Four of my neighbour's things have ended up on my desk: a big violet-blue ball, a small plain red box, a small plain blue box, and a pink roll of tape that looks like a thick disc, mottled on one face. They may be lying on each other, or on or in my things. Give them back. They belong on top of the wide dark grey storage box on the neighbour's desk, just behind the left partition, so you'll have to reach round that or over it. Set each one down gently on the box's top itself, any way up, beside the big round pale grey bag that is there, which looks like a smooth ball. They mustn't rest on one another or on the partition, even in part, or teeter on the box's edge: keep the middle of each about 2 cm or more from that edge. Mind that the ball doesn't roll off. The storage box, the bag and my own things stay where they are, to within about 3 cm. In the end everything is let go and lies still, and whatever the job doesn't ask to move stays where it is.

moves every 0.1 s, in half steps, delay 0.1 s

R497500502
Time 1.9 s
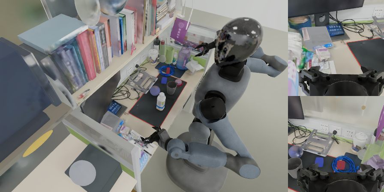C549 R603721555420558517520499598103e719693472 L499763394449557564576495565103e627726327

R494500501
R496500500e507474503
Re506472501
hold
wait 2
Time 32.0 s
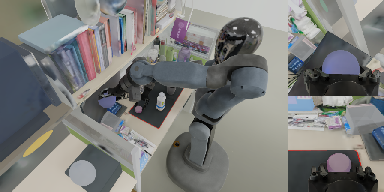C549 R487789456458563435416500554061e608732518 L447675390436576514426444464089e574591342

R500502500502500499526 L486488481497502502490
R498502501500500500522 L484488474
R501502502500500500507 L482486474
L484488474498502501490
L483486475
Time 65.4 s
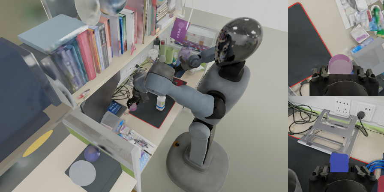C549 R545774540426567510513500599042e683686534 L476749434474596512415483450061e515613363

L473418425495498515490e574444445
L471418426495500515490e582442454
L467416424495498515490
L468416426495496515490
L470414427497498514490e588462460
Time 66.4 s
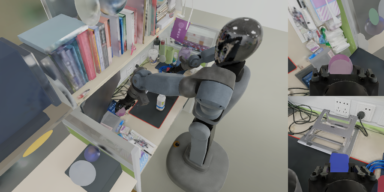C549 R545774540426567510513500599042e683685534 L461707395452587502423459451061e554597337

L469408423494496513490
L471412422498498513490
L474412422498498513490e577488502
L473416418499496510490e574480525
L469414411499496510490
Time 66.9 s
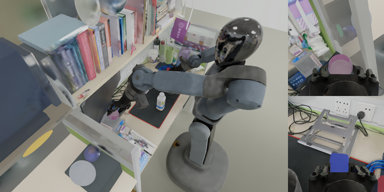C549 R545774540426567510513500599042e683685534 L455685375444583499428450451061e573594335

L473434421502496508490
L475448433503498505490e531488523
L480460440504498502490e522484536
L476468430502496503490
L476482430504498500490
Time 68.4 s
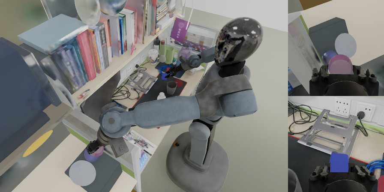C549 R545774540426567510513500599042e683685534 L444691329461591509425474439061e561599329

L496560470505492485490
L494564475505490485490
L496564479506490487490
L495564484507488489490
L494566487505486490490
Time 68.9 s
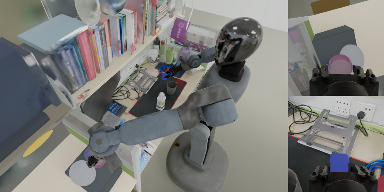C549 R545774540426567510513500599042e683685534 L444708324472595512428488431061e549605326

L494564490504488491490e457520503
L495564496504488491490e459516506
L496568493502486492490
L498570497503484493490
L499568498501486494490
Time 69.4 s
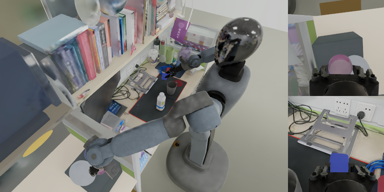C549 R545774540426567510513500599042e683685534 L443726322478597512438496422061e539611325

L503568501500488493490e462516511
L507568503500488493490e461514517
L505538497500492496490
L503532501
L497536499
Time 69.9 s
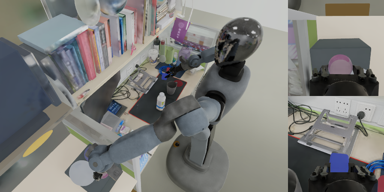C549 R545774540426567510513500599042e683685534 L444739322481598511444499417061e532616325

L500542500e477510509
L499530503500498500490e479504515
L502524496
L502520499
L500516500
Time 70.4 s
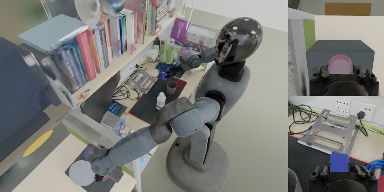C549 R545774540426567510513500599042e683685534 L444748322481598511445499416061e529618326

L498512501
L497510502
L497510502e489502509
L497512502e489502509
L499508498
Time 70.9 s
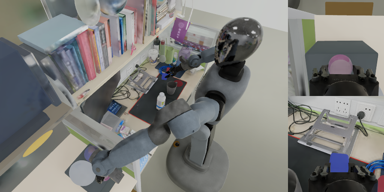C549 R545774540426567510513500599041e683686534 L444751322481598511445499416061e528620326

hold
hold
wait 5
R489498493497494502490
R478496488495488503490
R474496492495488503490
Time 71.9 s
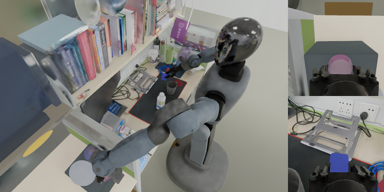C549 R543774538425566504508502600041e682687534 L444752322481598511445499416061e527620326

R476496491493488504490
R475498490493488504490
R476500491494488501490
R475496490492486502490
R477496493495488503490
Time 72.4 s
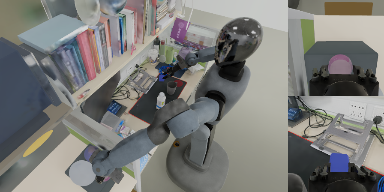C549 R537772533424564490494509599041e680694534 L444752322481598511445499416061e527620326

R480498494497490502490
R479498485494488501490
R478496483494488501490
R477496486496488500490
R477496486496486500490
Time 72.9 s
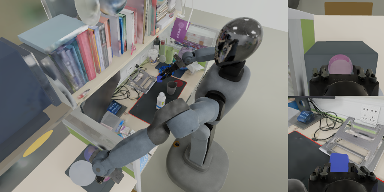C549 R532772528425562478482514597041e675700534 L444752322481598511445499416061e527620326

R477498486497488502490
R479502485498488501490
R480502479497488499490
R480500482498488501490
R480500482498488501490
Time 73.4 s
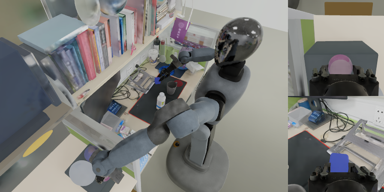C549 R527772523428561467470516594041e669705535 L444752322481598511445499416061e527620326

R481500484498490501490
R482502483501490502490
R483504480501490502490
R481504477501490502490
R481504477501490502490
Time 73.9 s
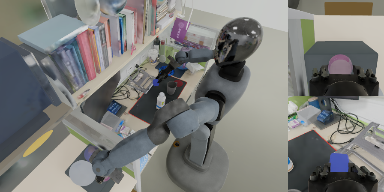C549 R523773517431561460461515591041e663709536 L444752322481598511445499416061e527620326

R483504475501490502490e474504507
R482504478501490502490e475502508
R484502482503490501490
R484502482503492501490
R484504477504494502490
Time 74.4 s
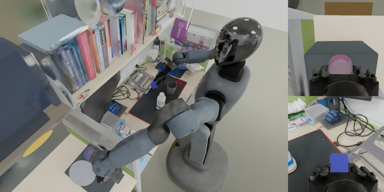C549 R520773512434561455452513587041e658711536 L444752322481598511445499416061e527620326

R484504474504494502490
R485502472502492503490
R483500473502492503490
R486504473504492502490
R486504478504494502490
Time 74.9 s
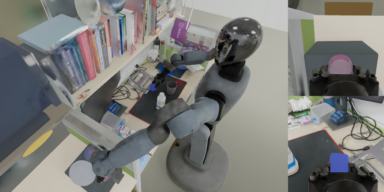C549 R516775505436561453447509584041e654713536 L444752322481598511445499416061e527620326

R485502476503496501490
R486500473503496501490
R485498472504496502490
R485500472506496501490
R484500470504496500490
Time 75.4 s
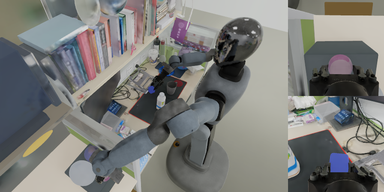C549 R514776499438563453444506582041e650715536 L444752322481598511445499416061e527620326

R484498470504496500490e477498505
R487498475503496501490e483496506
R488502477503496501490
R486508478504498500490
R488510477504498500490
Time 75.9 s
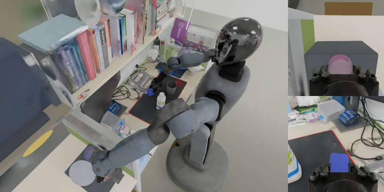C549 R511777493440565454441503581041e646716536 L444752322481598511445499416061e527620326

R488508477504498500490
R489508481
R489504481503498501490
R492506486e485492507
R495506491e488488507
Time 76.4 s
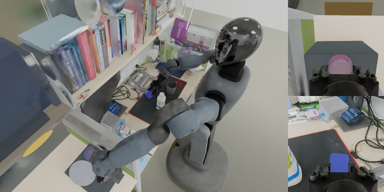C549 R509779488440566454440501580041e643718535 L444752322481598511445499416061e527620326

R497510499
R497512502
R497512502
R497510499
R497512499503500501490
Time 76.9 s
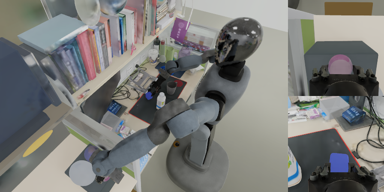C549 R509781488440566454440501580041e642717536 L444752322481598511445499416061e527620326

R497508499
R498508497e493490507
R497510499e493490507
R499510506
R499508506
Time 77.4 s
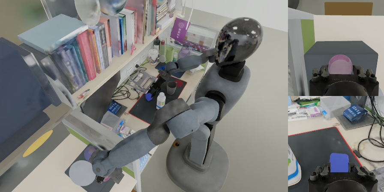C549 R508784487440566455439500580041e641716537 L444752322481598511445499416061e527620326

R498508504
R498512501
R498512501
R497508499
R498506501
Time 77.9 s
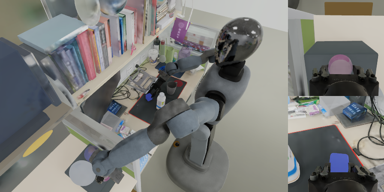C549 R508786488440566455440500580041e641716537 L444752322481598511445499416061e527620326

R497504499e493492504
Re494492506
R498500504
R499500506
R498500504
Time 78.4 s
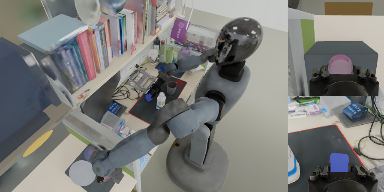C549 R508786488440566455440500580041e640715537 L444752322481598511445499416061e527620326

hold
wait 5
R500500500499500498528
R500500500499500498528
R501500497500500500524
R502500496500500500508
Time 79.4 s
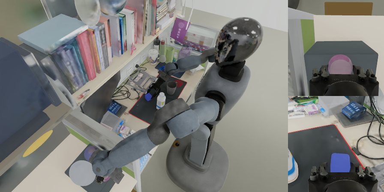C549 R508786488440567455440500580066e640715537 L444752322481598511445499416061e527620326

R501502497
hold
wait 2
R504490502
R507478503
R507462507
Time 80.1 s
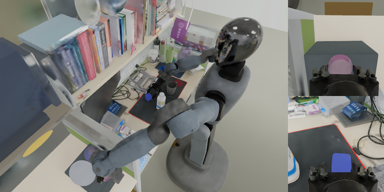C549 R509785488441567455440500580068e641714538 L444752322481598511445499416061e527620326

R508452509
R512442512
R515436512
R507458507
R500484500
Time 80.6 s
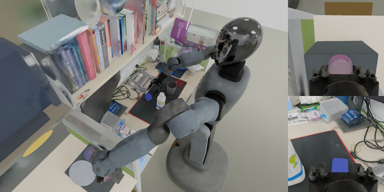C549 R511773491440567456440500580068e645710540 L444752322481598511445499416061e527620326

hold
hold
R500498500e502502499
R498496501497502502500e505506497
R496492505495504503500e511514491
R496488509493508504500e518524484
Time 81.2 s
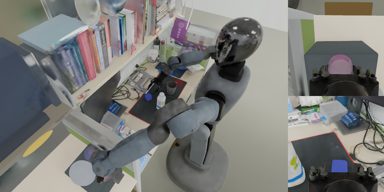C549 R511772491439565455441501581068e647711539 L444752322481598511445499416061e527620326

R495484515491510505500e525530480
R499486522491512505500e529532475
R501486532490516506500e536536471
R508488544490518506500e545536466
R516490556490522506500e551536461
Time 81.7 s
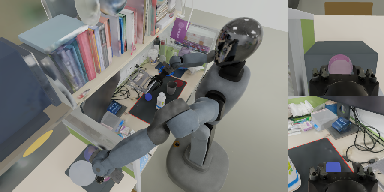C549 R511768498430558458452505587068e655719532 L444752322481598511445499416061e527620326

R524492570491524505500e556534457
R535500580492526502500e559530455
R546502591494528501500e564524451
R562508601496530500500e569518448
R575510607497530499500e570512446
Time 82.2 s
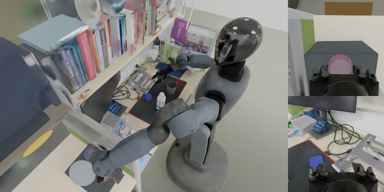C549 R521767521420554473474510596068e670725520 L444752322481598511445499416061e527620326

R587514608500530496500e570504446
R596514610501530494500e568498447
R604514605504530495500e567490449
R609512602505528492500e564486451
R610508592506526491500e557482456
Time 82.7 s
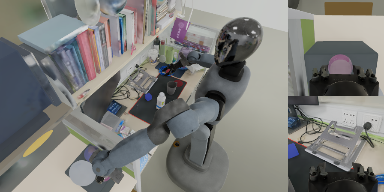C549 R546771549418558496501508600068e687725508 L444752322481598511445499416061e527620326

R606502585506522491500e550480460
R600502572506520491500e544478464
R588498563506518491500e538478470
R573498547506514491500e530482477
R554494535506508494500e522486482
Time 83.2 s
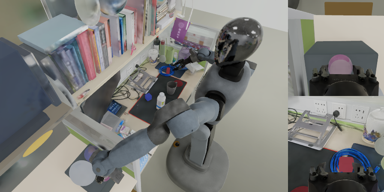C549 R570770566424563513519502598068e697720499 L444752322481598511445499416061e527620326

R531498521503504498500e513492490
R512500509e504496495
R505502504
hold
hold
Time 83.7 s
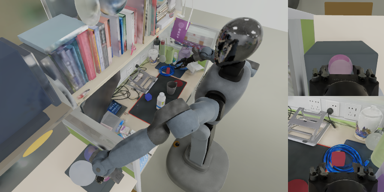C549 R574770569425564515520500598068e699719498 L444752322481598511445499416061e527620326

hold
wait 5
L500506500
L500510500
L500514500
L500508500
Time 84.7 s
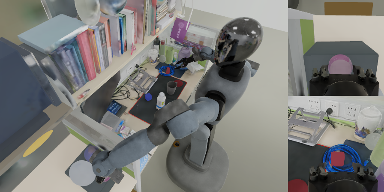C549 R574770569425564516520500598068e699719498 L444753322481598511445499416061e527620326

L500508500
L500510500
L500514500
L500510500
L500500500
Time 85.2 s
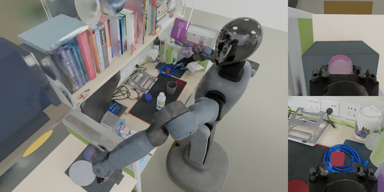C549 R574770569425564516520500598068e699719498 L443754322480597511445498416061e526621325

L500500500
hold
hold
L503502501500500500524
L503502501500500500524
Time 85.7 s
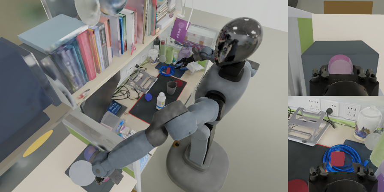C549 R574770569425564516520500598068e699719498 L443754322481598511445499416063e526622325

L503502501500500500520
L500500500500500500506
hold
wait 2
L500490500
L502480499
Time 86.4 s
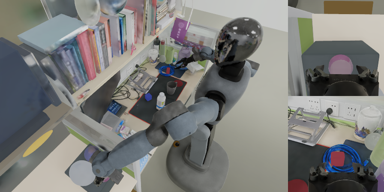C549 R574770569425564516520500598068e699719498 L443754322481598511445499416083e526621326

L499460498
L500448500
L493428500500502504500
L488414500502502508500
L481398500502504511500
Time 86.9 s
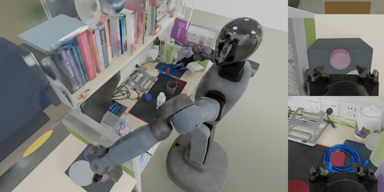C549 R574770569425564516520500598068e699719498 L442739323479597512444498417083e532614328

L479390501504504514500
L479384501505504516500
L485386502505506516500
L488384507503506517500
L492382510503504517500e554462519
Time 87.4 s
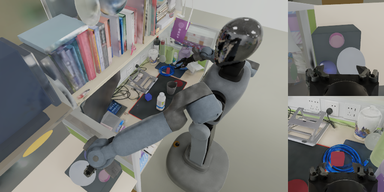C549 R574770569425564516520500598068e699719498 L438710324467593518441494420083e544604331

L498384520502504518500
L503388528502504518500
L510396550504506518500
L511404564503506520500
L515432571499504514500
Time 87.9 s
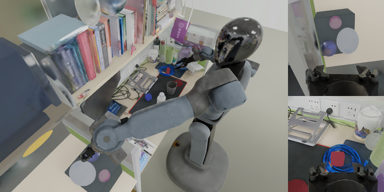C549 R574770569425564516520500598068e699719498 L439681333453586521439485422083e559596336

L518458568499504510500
L519472566500506507500
L520484567499506506500
L522494571498506504500
L525502571498506504500
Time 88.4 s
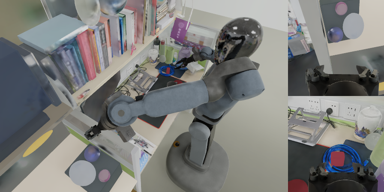C549 R574770569425564516520500598068e699719498 L443674350447582522437480425083e570591341

L526510569497506502500
L528520569497508499500
L527524568499508498500e517500497
L528528565499508498500e513504487
L528530565499508498500
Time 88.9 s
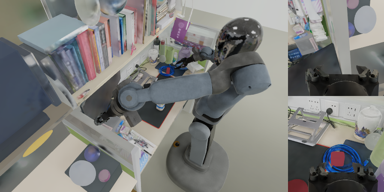C549 R574770569425564516520500598068e699719498 L449678367448582523434477429083e575590344

L527532563499508498500
L528534560499508498500
L529538559498506497500e496504490
L528538558498506497500e493506485
L528536560500508496500
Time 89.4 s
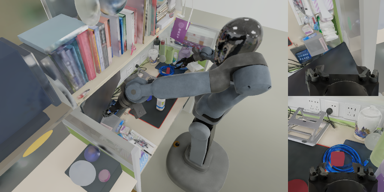C549 R574770569425564516520500598068e699719498 L456686382450583524429477433083e575590344

L529538559500506496500
L528540558500506496500
L530542557499506494500
L527542556499504494500e474500504
L527540556497504495500e473502502
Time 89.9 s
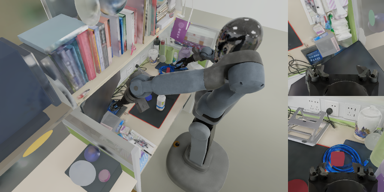C549 R574770569425564516520500598068e699719498 L462696396454585526426480436083e571589347

L530542557498504492500
L529544555498504492500
L525544553498502492500
L526544554498502492500
L527544552496502493500e460502520
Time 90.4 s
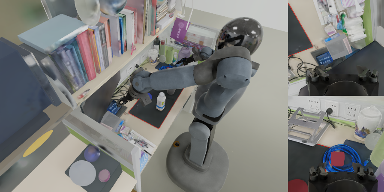C549 R574770569425564516520500598068e699719498 L468706410461588526424484438083e563589352

L529544551496502493500e458504516
L530544552498502492500
L528546553498502492500
L527546552498500492500
L529544551498500492500e451510528
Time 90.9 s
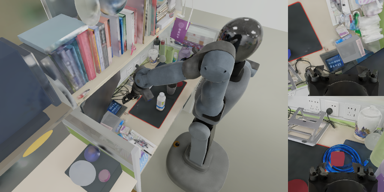C549 R574770569425564516520500598068e699719498 L475718424466591524423488438083e553589360

L527544552496502493500e447514521
L527542552498502492500
L527540552498502492500
L527540552497502495500
L527540552497500495500e448524522
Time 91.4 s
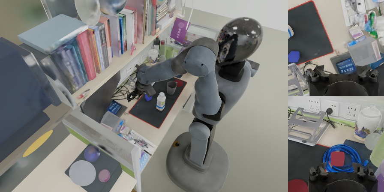C549 R574770569425564516520500598068e699719498 L482728437472594522421491439083e542592369

L530542552499500494500e440530513
L532540556500502493500
L530538552499502494500
L527538552499502494500e452530532
L530540552e444538523
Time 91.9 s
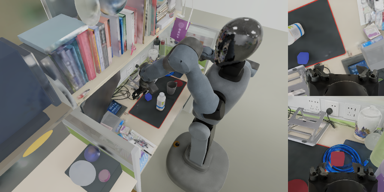C549 R574770569425564516520500598068e699719498 L489739449477595520421494439083e531598378

L532540553499500494500
L534540552499502494500
L528540553500504496500e453542534
L530542552497502495500e446552526
L531542554499502494500
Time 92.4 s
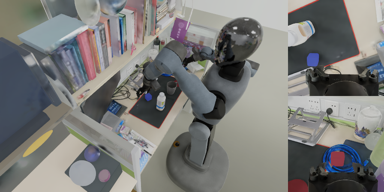C549 R574770569425564516520500598068e699719498 L497749462482596519420496440083e520608387

L532540556
L529540551501502497500e460552534
L531540551498504497500e453562526
L530540549
L528534546500504496500
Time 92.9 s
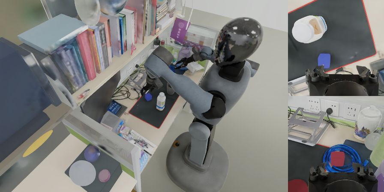C549 R574770569425564516520500598068e699719498 L505760475485597518418498442083e511620396

L520526532e471548513
L513520529e466552502
L517518525
L514514522
L510512517499502498500e480536503
